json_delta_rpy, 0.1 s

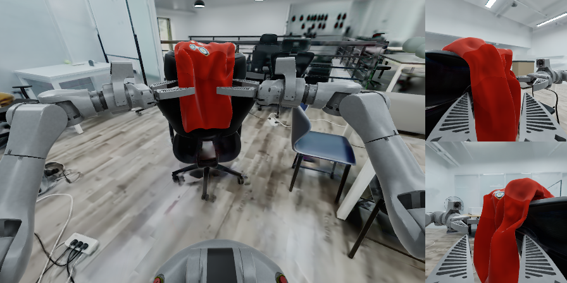R 473 -27 1025, 39 92 0, 92 -39 0, 109. L 474 118 1024, 53 -85 0, -85 -53 0, 109. Base. Head 0 33. Camera -120 23 1179, 84 0 -54, -1 -100 -1

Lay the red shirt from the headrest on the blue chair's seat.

{"right": {"position": {"x": 2.7, "y": 5.2, "z": 0.3}}, "left": {"position": {"x": 3.1, "y": -5.3, "z": -0.1}}}
